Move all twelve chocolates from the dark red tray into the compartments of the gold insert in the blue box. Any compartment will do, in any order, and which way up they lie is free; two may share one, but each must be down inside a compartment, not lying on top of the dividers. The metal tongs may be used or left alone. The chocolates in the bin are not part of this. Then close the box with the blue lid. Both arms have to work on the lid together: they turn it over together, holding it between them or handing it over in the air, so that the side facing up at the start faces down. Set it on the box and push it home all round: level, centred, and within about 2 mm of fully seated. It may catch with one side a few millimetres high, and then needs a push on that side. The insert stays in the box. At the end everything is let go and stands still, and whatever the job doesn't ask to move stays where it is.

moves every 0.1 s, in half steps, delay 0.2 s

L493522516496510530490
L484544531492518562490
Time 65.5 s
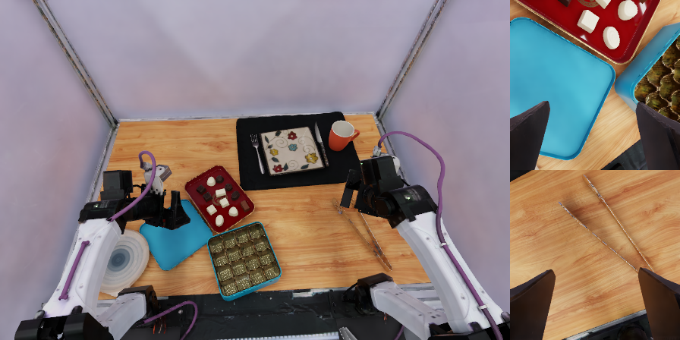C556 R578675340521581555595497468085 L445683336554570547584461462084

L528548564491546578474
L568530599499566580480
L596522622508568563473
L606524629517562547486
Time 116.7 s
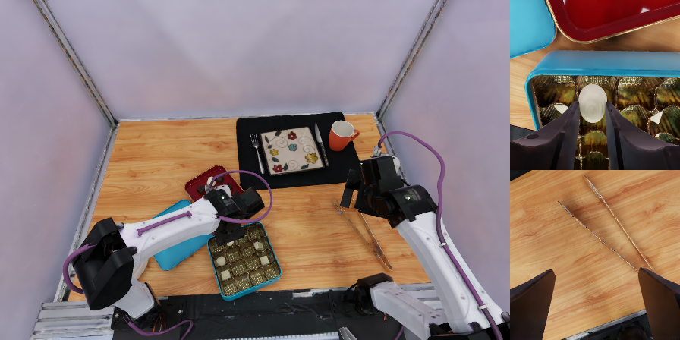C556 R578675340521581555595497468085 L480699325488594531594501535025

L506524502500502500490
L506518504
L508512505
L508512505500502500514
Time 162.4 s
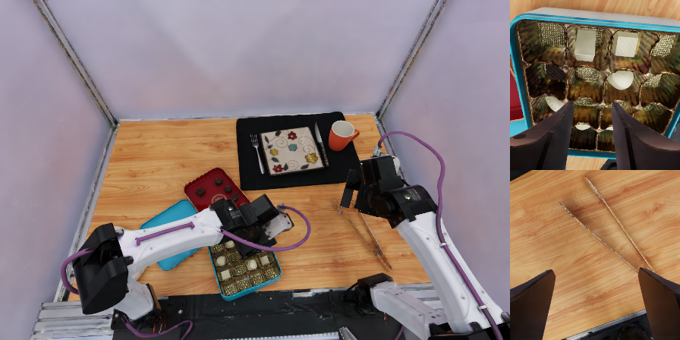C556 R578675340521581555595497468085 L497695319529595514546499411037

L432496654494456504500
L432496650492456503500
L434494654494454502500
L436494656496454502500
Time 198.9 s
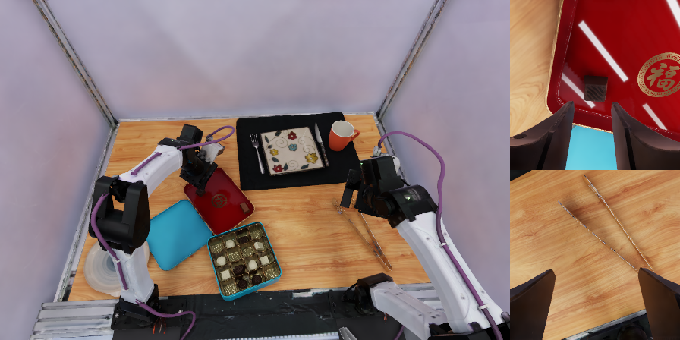C556 R578675340521581555595497468085 L454705374519595526581500442037

hold
hold
hold
hold
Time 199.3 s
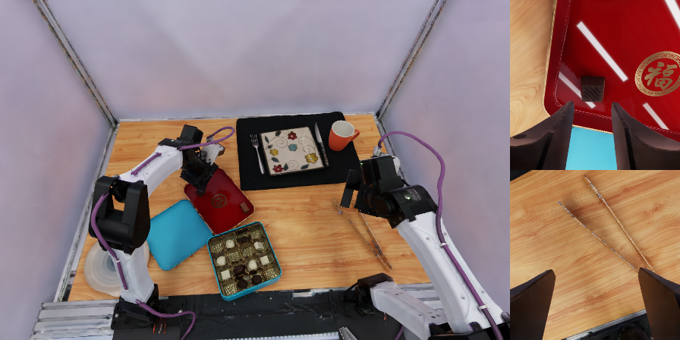C556 R578675340521581555595497468085 L455705374520595525580499441037

L502516506502504500500
L503534514506510498500
L501544508504510500500
L500546502500506500500
L498530502
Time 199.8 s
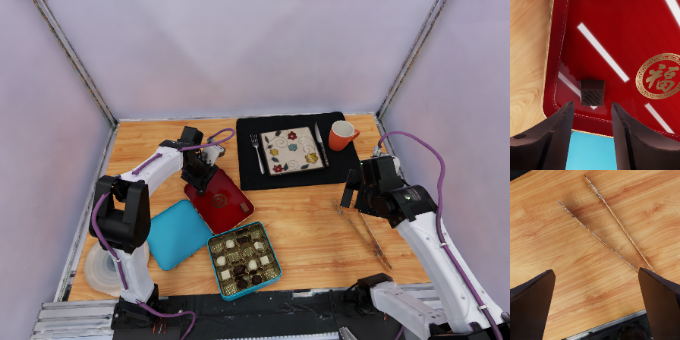C556 R578675340521581555595497468085 L455708374521595525579499439037

L498516504500502500500
L500506506
L500502506
L498500506
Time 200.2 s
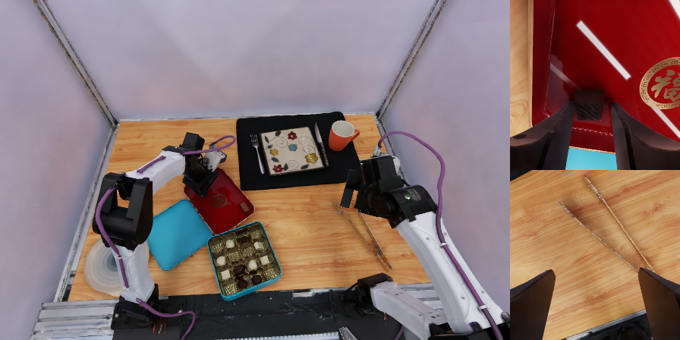C556 R578675340521581555595497468085 L455713373521595523577498437037

L498498506
L500496506
L500496506
L500496506
L500496506
L500496506
L500496506
L500498504
L500496506
L500496506
L500496504
L500498504
hold
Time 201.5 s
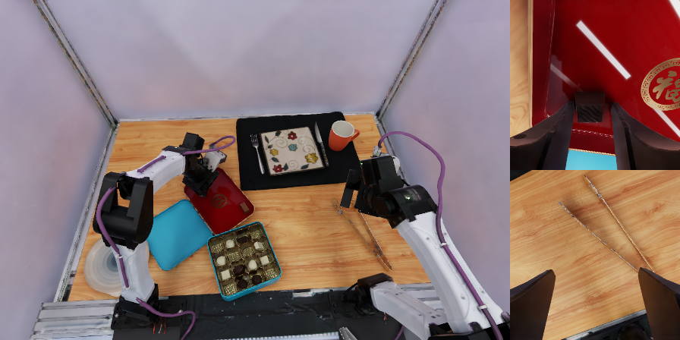C556 R578675340521581555595497468085 L455714373521595523577498437037

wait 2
L500498500502500500476
L500498500502500500476
L500498500502500500483
L500498498500500500487
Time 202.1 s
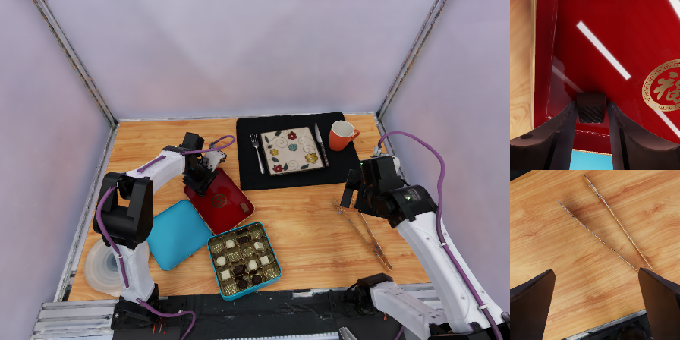C556 R578675340521581555595497468085 L455714374521595523577498437029

L500498496500500500487
L500498496500500500487
L500470496
L500442496
L513396481500504500490
L528356466504508500490
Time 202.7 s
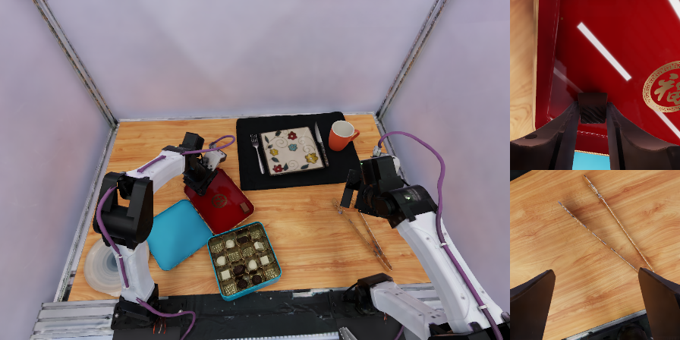C556 R578675340521581555595497468085 L455713374521595523577498437027

L561374420504518500490
L592410376502528500490
L613462339496534502490
L610502323490534505490
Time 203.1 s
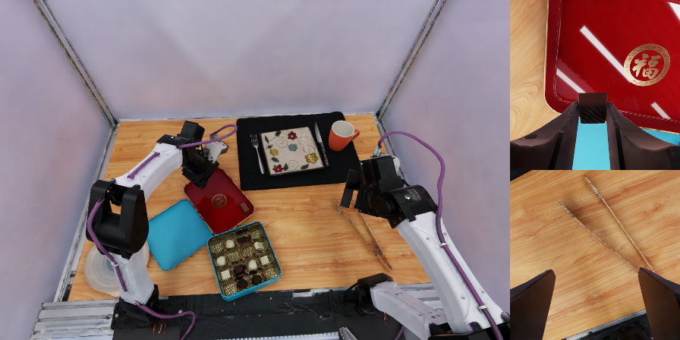C556 R578675340521581555595497468085 L460697371523594527574501433027

L599516328488532507490
L595512338492532505490
L590504352496530504490
L585502361498528502490
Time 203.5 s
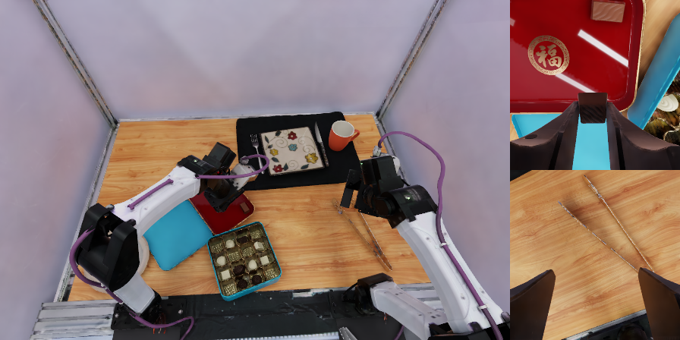C556 R578675340521581555595497468085 L480694346528594519556500417027

L579500389500524498490
L572502410502520496490
L540516438500512500490
L511532455498504504490
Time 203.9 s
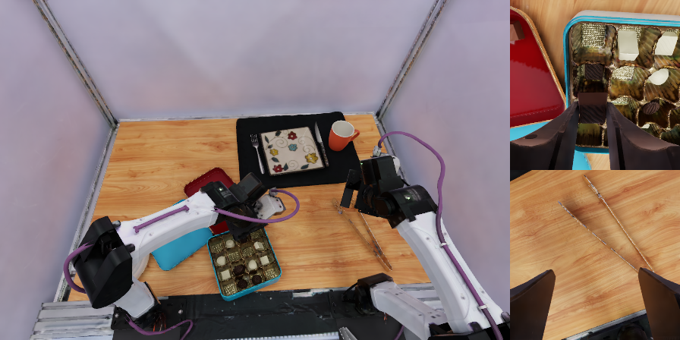C556 R578675340521581555595497468085 L496694325531594512538499408027

L492532473497498508490
L487526483497496508490
L493514490
L495512490
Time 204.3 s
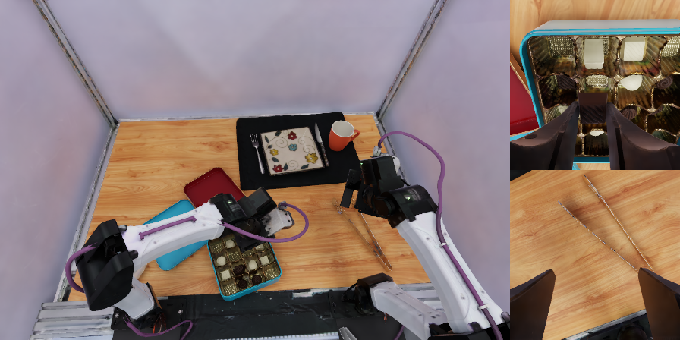C556 R578675340521581555595497468085 L499696319532594510534498406027

L495512490
L495512490
L495512492
L494508494
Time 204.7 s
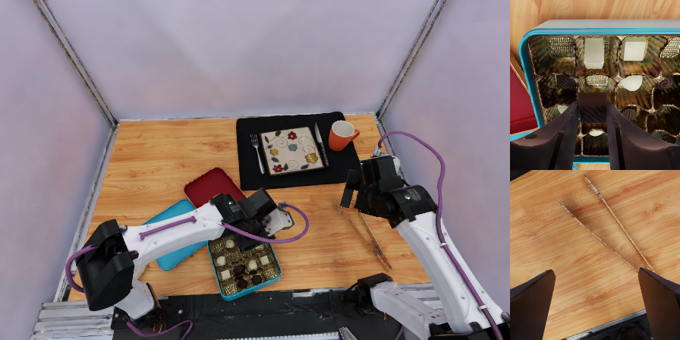C556 R578675340521581555595497468085 L499696319531594510534499406027

L496504498
hold
hold
hold
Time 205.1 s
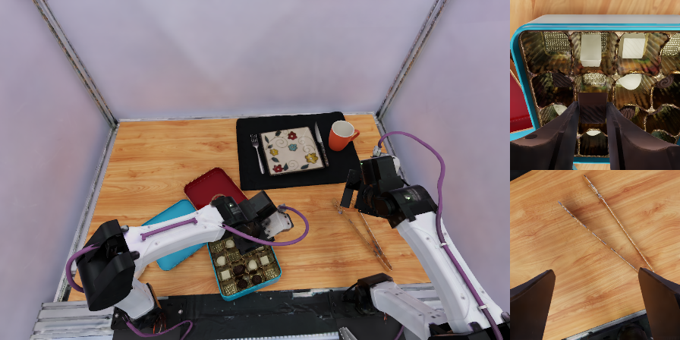C556 R578675340521581555595497468085 L499698318530595510535499406027

L508510505502502496490
L513518509504502494490
L508528505502502496490
L502532502500502500490
L500528500
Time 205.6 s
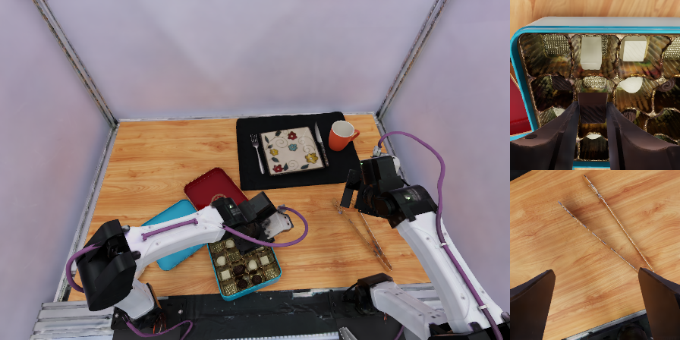C556 R578675340521581555595497468085 L499699318531595511535499406027

L498524500
L500514500
L500508500
L502506502498502502514
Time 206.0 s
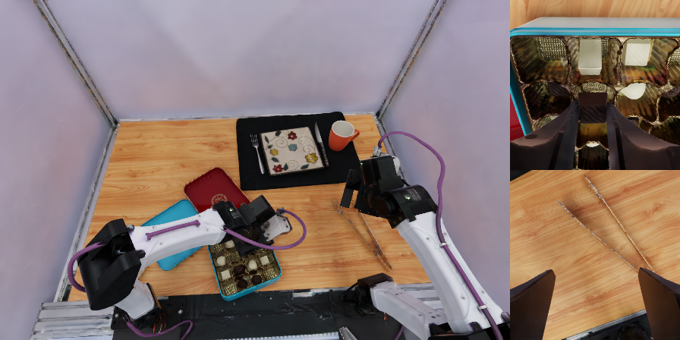C556 R578675340521581555595497468085 L498703318531595510535499406027

L502504502498502502506
L500504502498502502505
hold
hold
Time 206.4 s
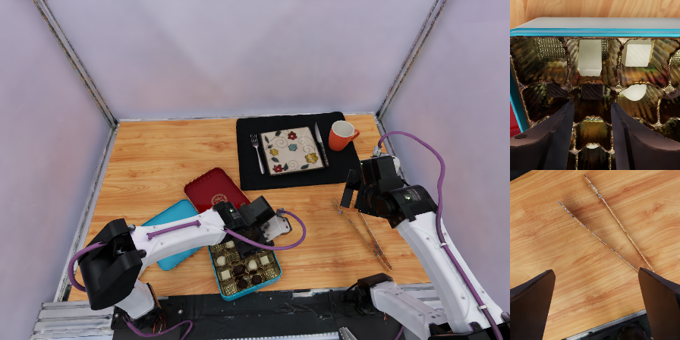C556 R578675340521581555595497468085 L498703318530595510535499406035

hold
hold
L502484502
L502470502
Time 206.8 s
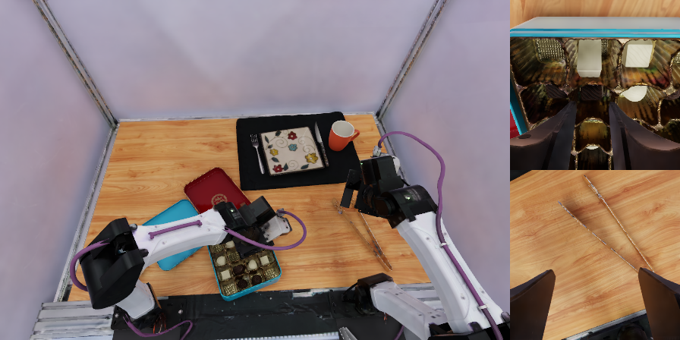C556 R578675340521581555595497468085 L498704318530595510535499406033

L502448504500496500500
L502430506502492498500
L490442523504464500500
L479460539504436502500
L466476560504400504500
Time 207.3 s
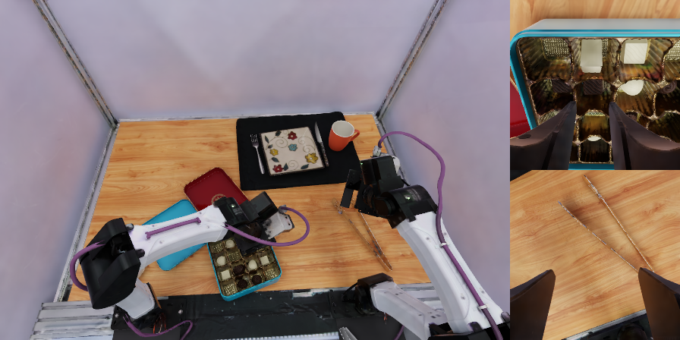C556 R578675340521581555595497468085 L500699319530595510535499406033

L461482580504376504500
L462486590504364504500
L464492590502360506500
L465492582502360506500
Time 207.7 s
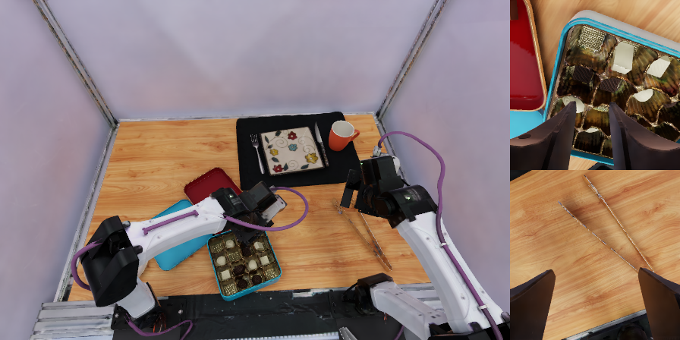C556 R578675340521581555595497468085 L496695327521595522569501428033

L463490580502360506500
L472488586506362502500
L480488595508366499500
L499502606513380491500
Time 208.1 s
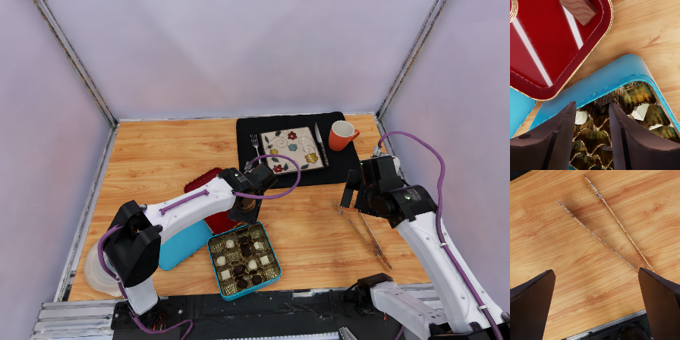C556 R578675340521581555595497468085 L492695340502596529598503483033

L511518613517394485500
L501544578512422493500
L489564547506446500500
L479560515502468506500
